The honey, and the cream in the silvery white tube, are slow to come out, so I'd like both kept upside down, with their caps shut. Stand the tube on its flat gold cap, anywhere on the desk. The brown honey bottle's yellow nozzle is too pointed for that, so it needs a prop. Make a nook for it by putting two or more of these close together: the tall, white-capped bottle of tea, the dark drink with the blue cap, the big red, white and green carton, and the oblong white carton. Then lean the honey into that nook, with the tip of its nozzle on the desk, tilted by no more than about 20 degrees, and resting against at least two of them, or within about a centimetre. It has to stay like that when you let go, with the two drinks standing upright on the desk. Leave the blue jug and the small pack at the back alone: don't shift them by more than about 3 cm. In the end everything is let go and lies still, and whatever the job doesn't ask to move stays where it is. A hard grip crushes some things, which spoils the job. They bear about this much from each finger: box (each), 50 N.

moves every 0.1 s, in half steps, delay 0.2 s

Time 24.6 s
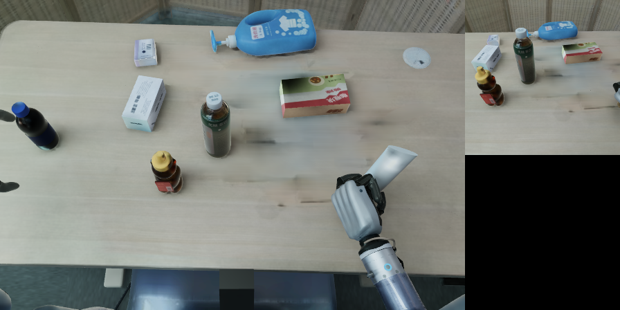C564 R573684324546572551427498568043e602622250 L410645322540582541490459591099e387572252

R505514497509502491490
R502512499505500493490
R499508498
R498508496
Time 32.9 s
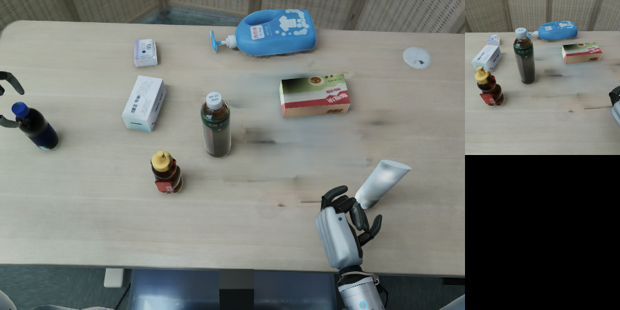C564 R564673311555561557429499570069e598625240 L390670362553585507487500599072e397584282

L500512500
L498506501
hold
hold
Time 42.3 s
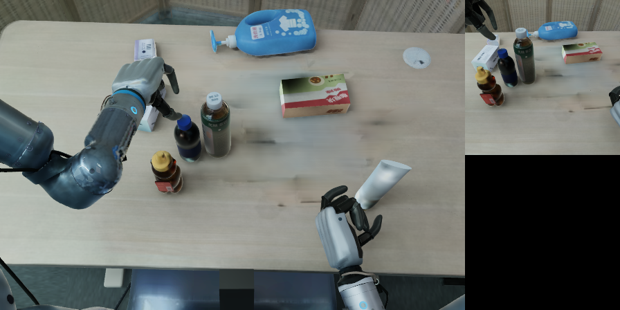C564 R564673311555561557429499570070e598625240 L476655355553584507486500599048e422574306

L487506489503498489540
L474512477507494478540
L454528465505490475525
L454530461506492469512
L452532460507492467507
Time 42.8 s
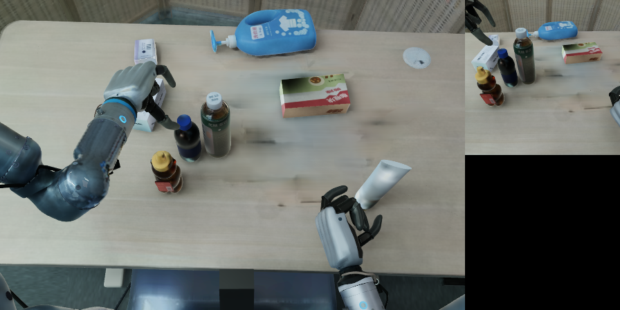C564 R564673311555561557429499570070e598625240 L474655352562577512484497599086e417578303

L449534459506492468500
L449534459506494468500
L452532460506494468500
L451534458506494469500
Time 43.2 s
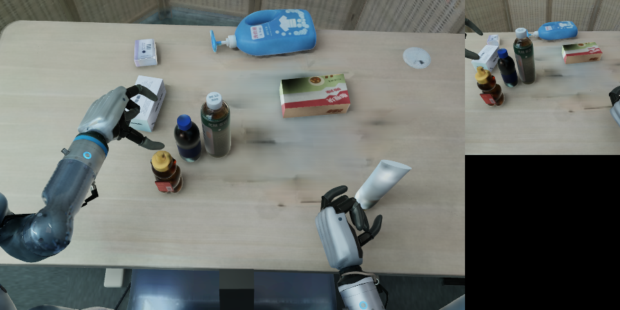C564 R564673311555561557429499570070e598625240 L465659345579557520478496598092e405590291

L453534459506496469500
L452534460506498468500
L453530462507498467500
L458534463507498471500
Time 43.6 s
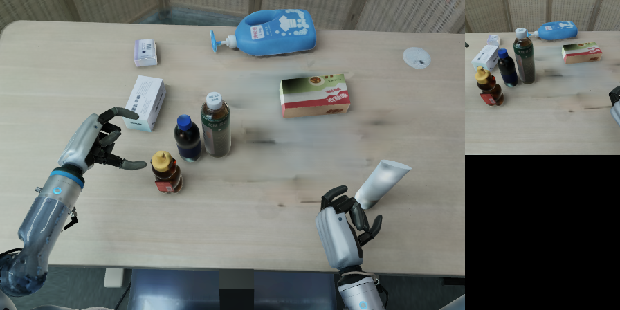C564 R564673311555561557429499570070e598625240 L456664338591533525474498597092e399599278

L467538463506500472500
L487548475505500479500
L504554486503500489500
L513542491503500492500
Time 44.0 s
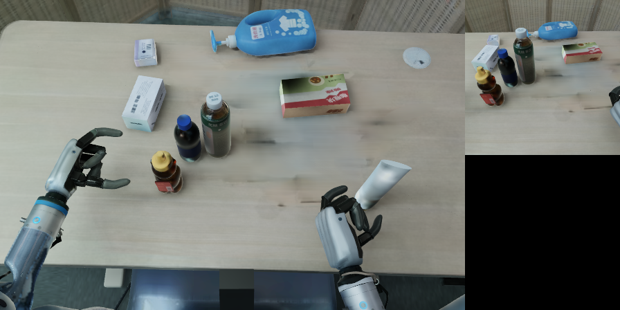C564 R564673311555561557429499570070e598625240 L448670331596510527473500596092e401610269

L513532495
L513526500
L513520500
L512518501
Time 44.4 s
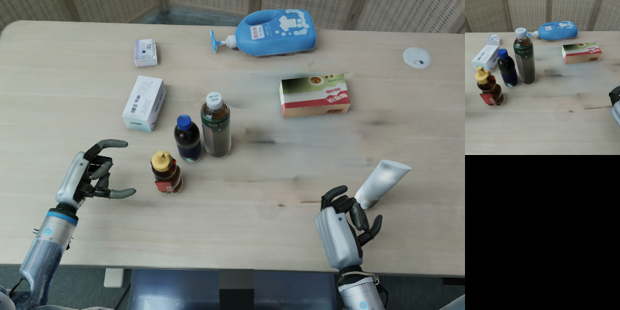C564 R564673311555561557429499570070e598625240 L450678330596505527473499596092e408620266

L510514502
L507512501
L507512501
L507514501
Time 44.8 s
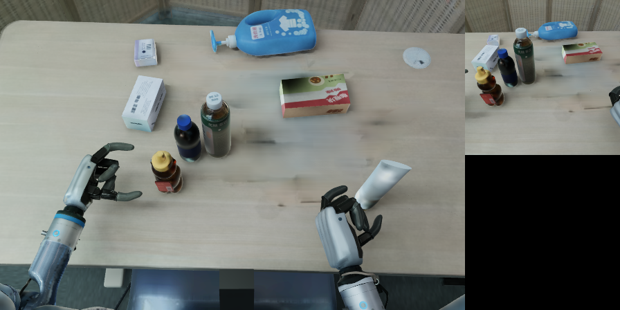C564 R564673311555561557429499570070e598625240 L452681330596505527473499596092e411623265

L507512501
L504506500
hold
hold
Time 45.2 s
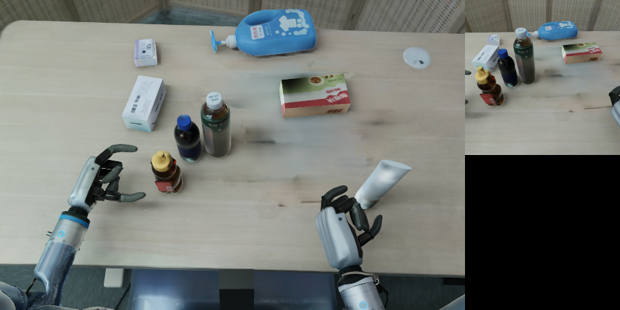C564 R564673311555561557429499570070e598625240 L453683330596505527473499596092e413625265

hold
L511510503
L524520508
L536526508
L536522508
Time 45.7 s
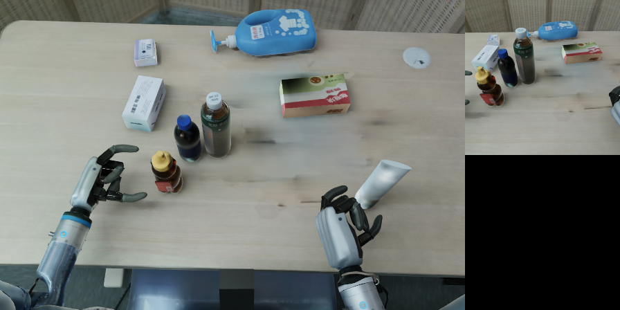C564 R564673311555561557429499570070e598625240 L454685331596505527473499596092e415626264

L523514506
L521510505
L520510508
L523510506
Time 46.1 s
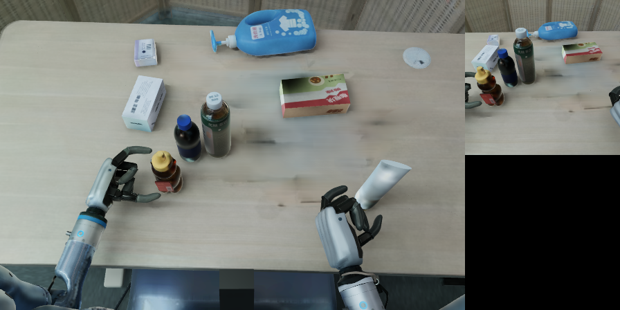C564 R564673311555561557429499570070e598625240 L460689332596505527473500596092e421630264

L516506505
L515504503
L514504504
L515506503
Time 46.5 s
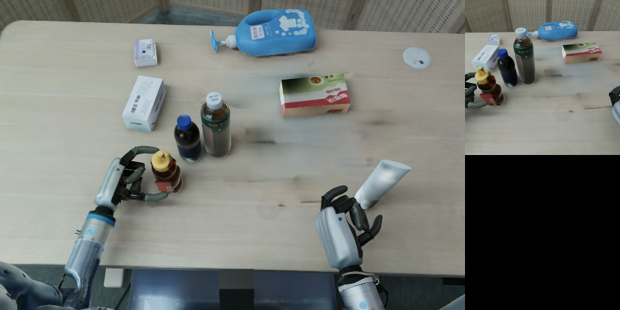C564 R564673311555561557429499570071e598625240 L463690333596505527473500596092e424632264

L514506504
L511504503
L505500502
hold
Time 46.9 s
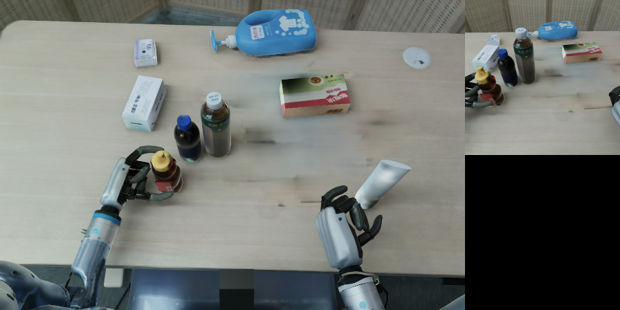C564 R564673311555561557429499570071e598625240 L466691334596505527473500596092e426633264

hold
hold
L500500500500502500460
L500500500500502500460
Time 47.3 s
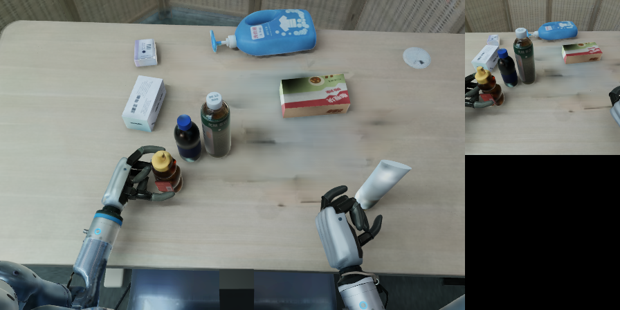C564 R564673311555561557429499570071e598625240 L467691334596505527473500596092e427633264

L500500500500500500460
L500500500500500500460
L500500500500500500460
L500500500500500500460
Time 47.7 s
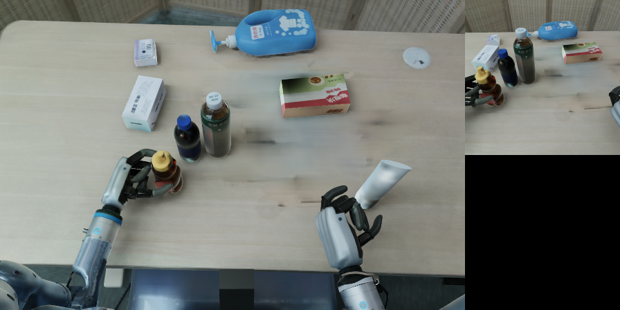C564 R564673311555561557429499570071e598625240 L466691334596504527473500596056e427633264

L500500500500500500460
L500486500
L500472500
L498458501
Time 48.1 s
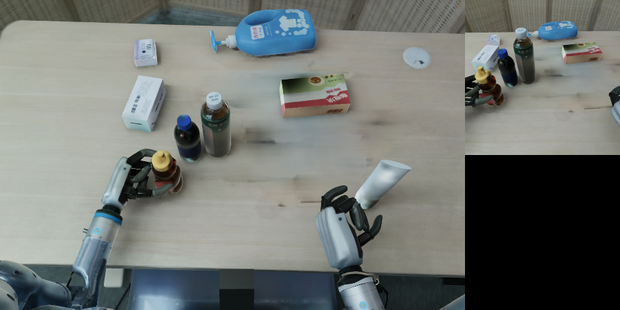C564 R564673311555561557429499570071e598625240 L467691334596505527473500596055e426632265

L496452505
L496452505
L497454504
L497470504
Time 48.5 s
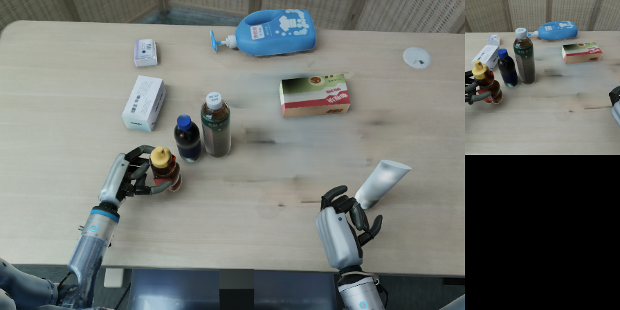C564 R564673311555561557429499570071e598625240 L467685334596506526474501596055e418628267

L498484505
L500492504
L499494503
L499494503
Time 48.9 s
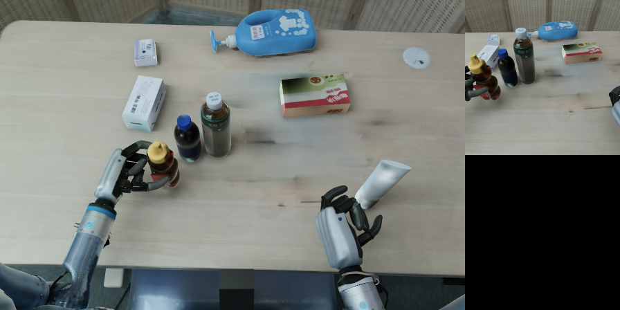C564 R564673311555561557429499570071e598625240 L466681334596505526474501596055e414625268

L499494503
L501494502
hold
hold
hold
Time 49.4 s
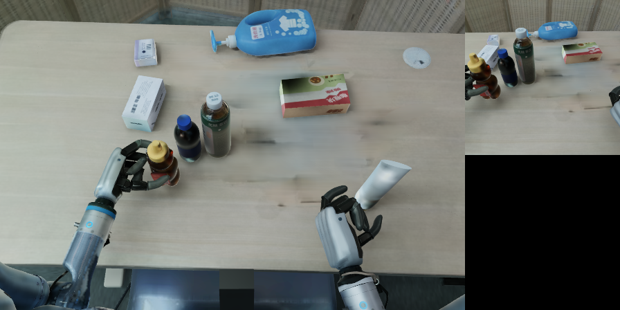C564 R564673311555561557429499570071e598625240 L466680334596505527473500596055e414624269

hold
L504498498503504510490
L506496494505508522490
L505494493507510530490
L507494492508512532490
L509492491509512534490
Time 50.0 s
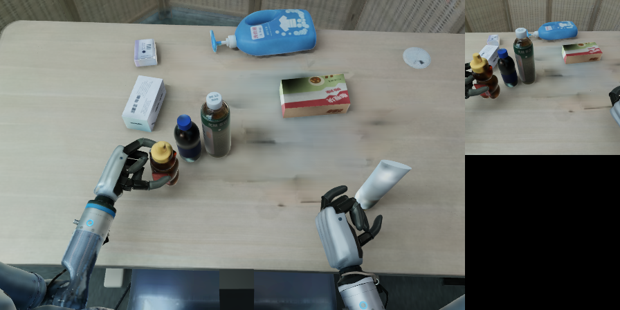C564 R564673311555561557429499570071e598625240 L467680334596515524477494597055e413623270

L509492491509512534490
L507492492511514533490
L505494493511514533490
L503496494512512535490
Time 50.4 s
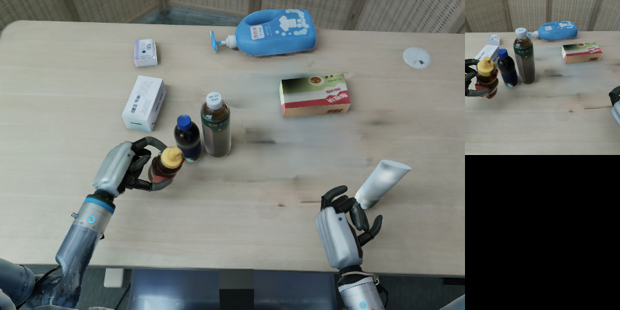C564 R564673311555561557429499570071e598625240 L469679332591539518488482598055e409618273

L503496494512512535490
L503496492511512533490
L503498492512512532490
L503498492513512534490
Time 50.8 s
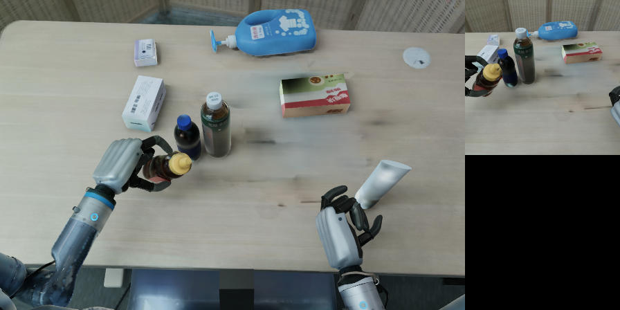C564 R564673311555561557429499570071e598625240 L470678331579560515503472596055e407613276

L503498494513512534490
L502496495512512532490
L500498496515512533490
L500500496517512532490
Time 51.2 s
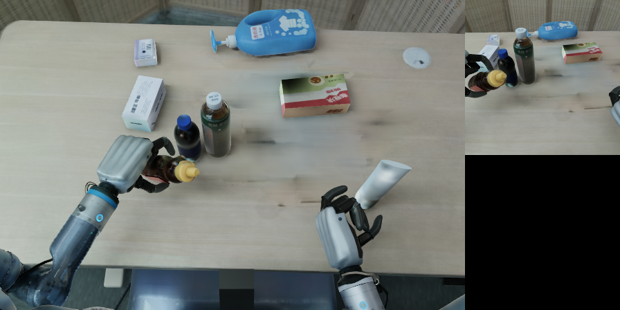C564 R564673311555561557429499570071e598625240 L470678330562577516519465592055e406610279

L500500496517512532490
L498500496515514533490
L498498496515514533490
L498500496517512532490
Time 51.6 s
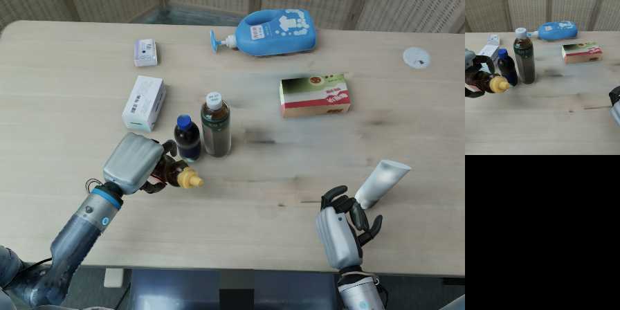C564 R564673311555561557429499570071e598625240 L470678330543588522536461585055e406608281

L500502496516512530490
L501502497519512531490
L502500499520512530490
L502500499519512528490
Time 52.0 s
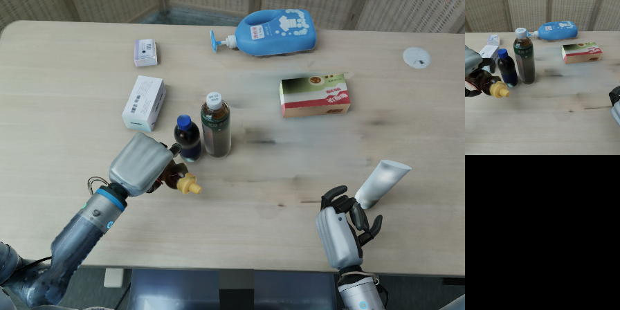C564 R564673311555561557429499570071e598625240 L469677330523592531553461576055e407607283

L501500497520512530490
L501502497520512530490
L502502499520512530490
L502502499520512530490
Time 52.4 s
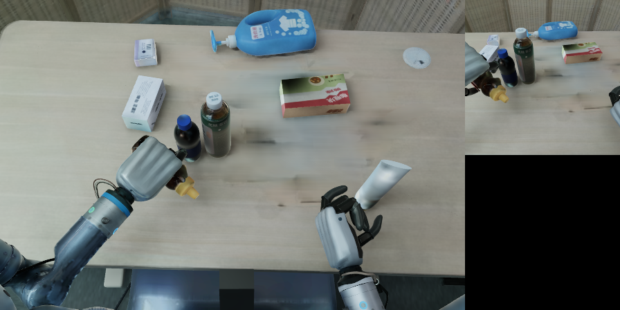C564 R564673311555561557429499570071e598625240 L469677330506589544567464565055e408607284

L504502498520512530490
L504504498522512529490
L505504497524514528490
L505504497524514528490
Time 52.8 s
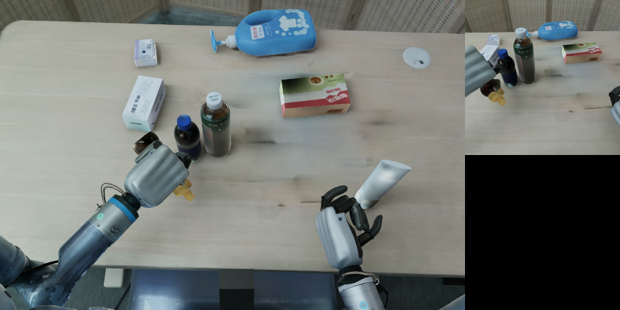C564 R564673311555561557429499570071e598625240 L468676331492582557578470555055e409608285

L504502500524512528490
L506502499524512528490
L507504496524512528490
L509504495526512527490
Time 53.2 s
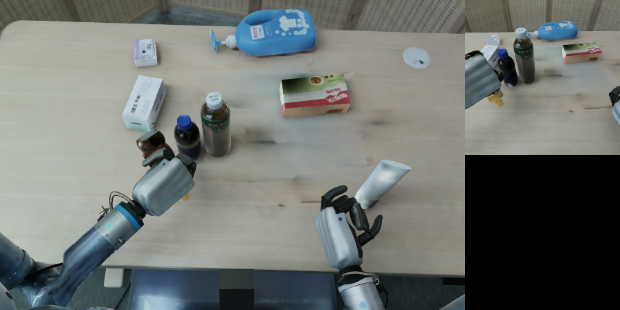C564 R564673311555561557429499570071e598625240 L469676331481565574589479541055e412611285

L509506495526512524490
L508506494526512524490
L506506494527510526490
L510506497526510524490
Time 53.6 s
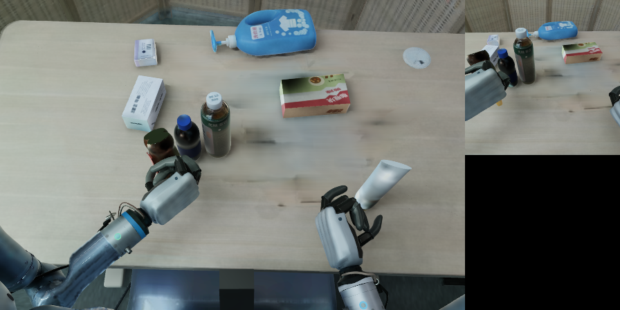C564 R564673311555561557429499570071e598625240 L471676331477544587595490530055e414615284

L515506499524510524490
L532510510518508517490
L543512518511506512490
L539506518508504507490
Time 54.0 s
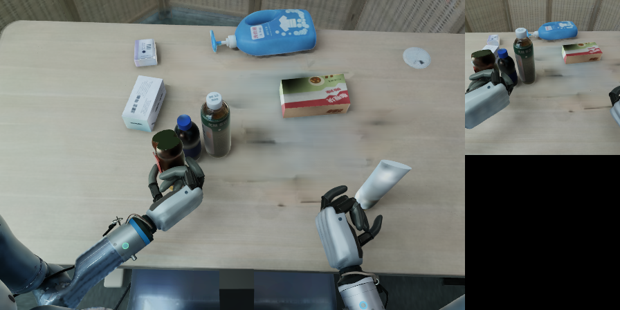C564 R564673311555561557429499570071e598625240 L473677332477523595597502523055e417618283

L529506516
L526506516
L523504513
L519504510
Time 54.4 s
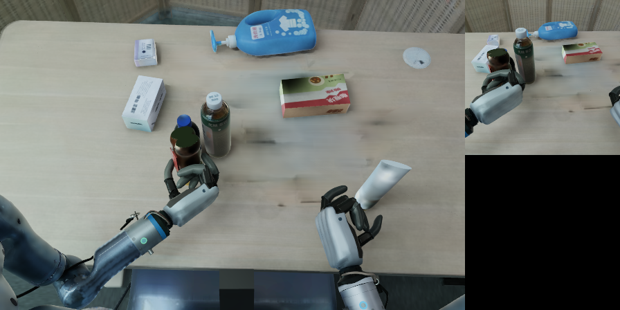C564 R564673311555561557429499570071e598625240 L481678335479518596598504521055e422621284

L514504509
L513504507
L513504507
L513504507
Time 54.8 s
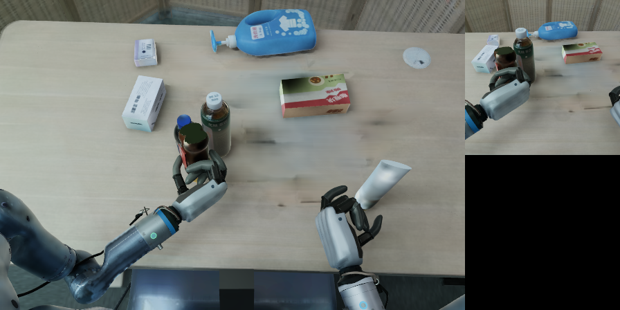C564 R564673311555561557429499570071e598625240 L484678337479518596598504521055e424621285

L511502508
L506502503
hold
hold
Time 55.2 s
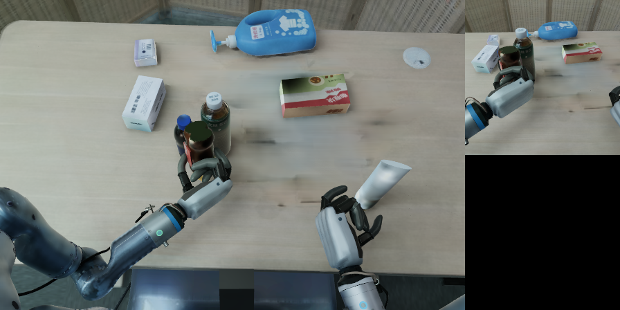C564 R564673311555561557429499570071e598625240 L486679338479518596598504521055e426622286

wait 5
L500514509
L499526516
L501518511
L502514508
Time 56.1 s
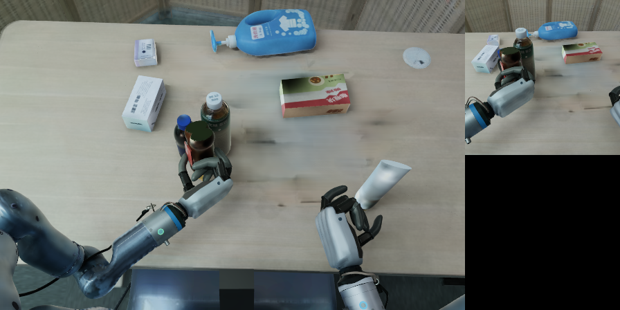C564 R564673311555561557429499570071e598625240 L486681340479518596598505521055e427623285

L502516508
L499516507
L500516504
L501512502
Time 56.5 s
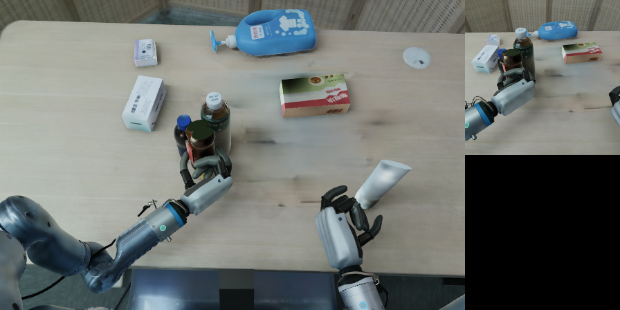C564 R564673311555561557429499570071e598625240 L487684342479518596598504521055e430625284

L501510502
L501512502
L499514503
L501512502
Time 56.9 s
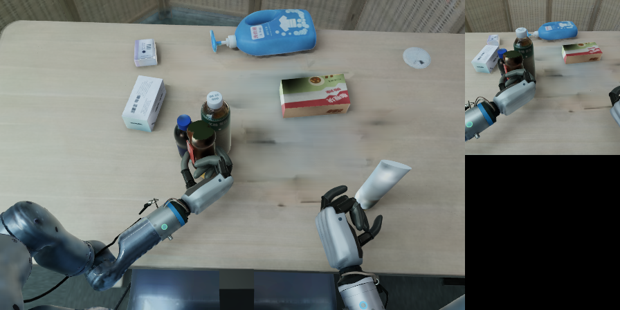C564 R564673311555561557429499570071e598625240 L487686343479518596598504521055e432627283

L500506500
L498506496
L498506496
L498506496
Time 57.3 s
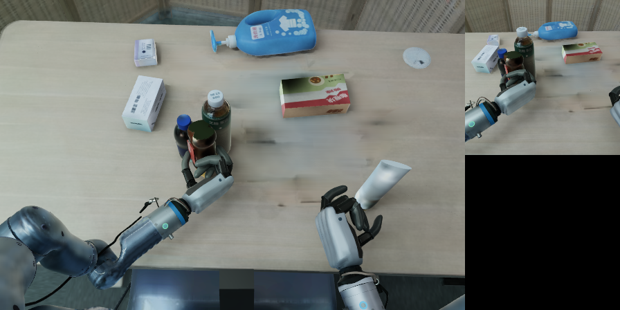C564 R564673311555561557429499570071e598625240 L487687344479517596598504521055e434628282

L498506496
L499506498
L499504498
L499504498
L499504498
hold
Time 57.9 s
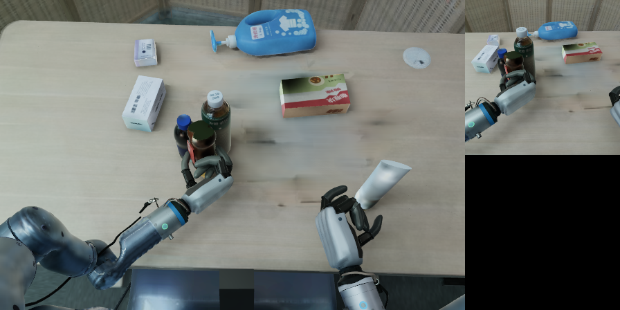C564 R564673311555561557429499570071e598625240 L487687344479517596598504521054e433628282

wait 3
L500502500499500503532
L500502500499500503532
L500502500498500501520
L500490504504498498506
L500492504
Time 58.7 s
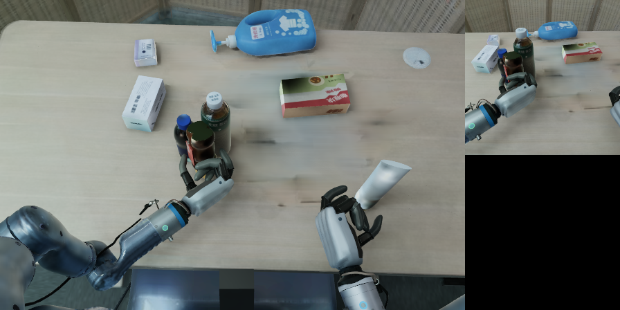C564 R564673311555561557429499570071e598625240 L487689343479519596598506520072e433628282

L501496502
hold
L505498484
L508498469
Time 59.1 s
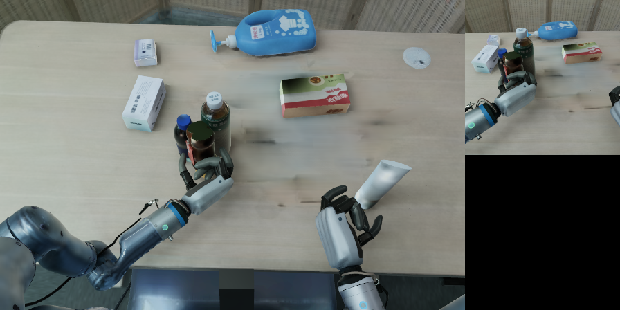C564 R564673311555561557429499570071e598625240 L487688344478518596598506521073e433628282

L510494454
L511488449
L508472451
L507456453
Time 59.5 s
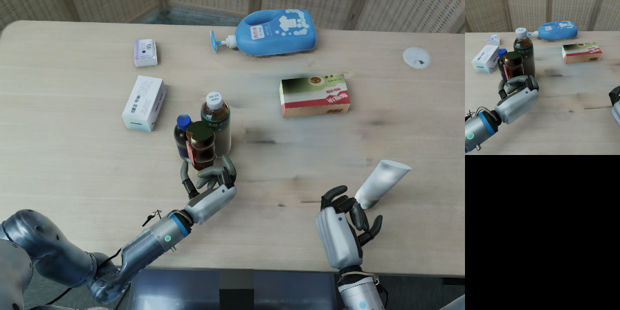C564 R564673311555561557429499570071e598625240 L488687338478517596597506522073e432628281

L505444461
L503440467
L501464484e470482500
L498490496e484494495
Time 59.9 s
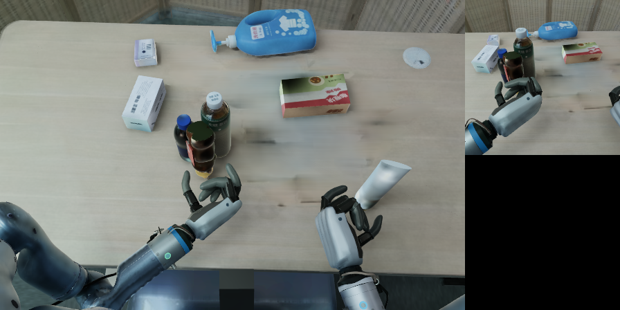C564 R564673311555561557429499570071e598625240 L490677328478517596598506521073e425624282

L496502500
hold
hold
hold
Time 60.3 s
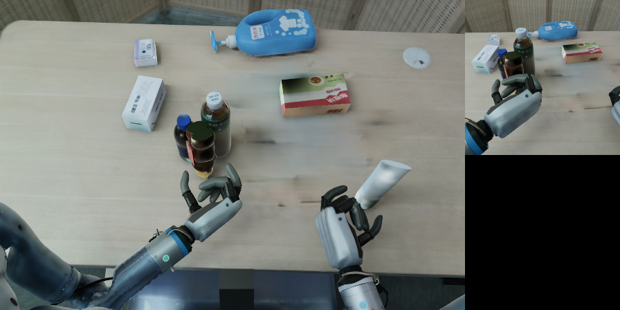C564 R564673311555561557429499570071e598625240 L490674327478518596598505521073e422623282

hold
hold
hold
hold
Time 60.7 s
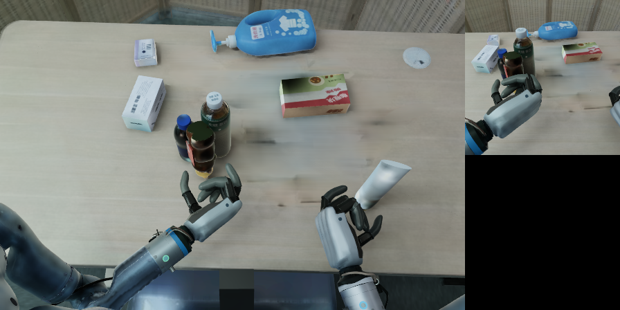C564 R564673311555561557429499570071e598625240 L490674327478518596598505521073e422623282

hold
hold
hold
hold
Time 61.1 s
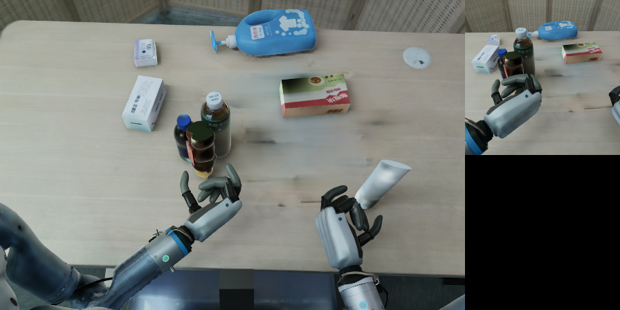C564 R564673311555561557429499570071e598625240 L490674327478518596598505521073e422623282

hold
hold
hold
hold
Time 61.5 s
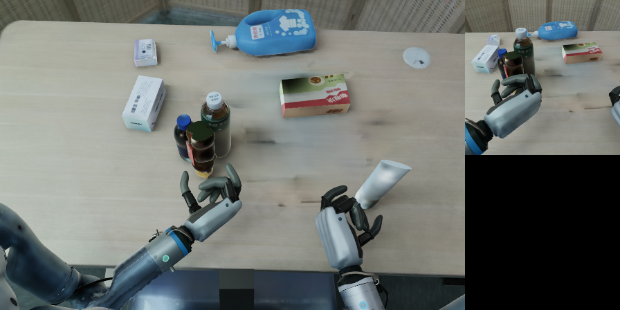C564 R564673311555561557429499570071e598625240 L490674327478518596598505521073e422623282

done
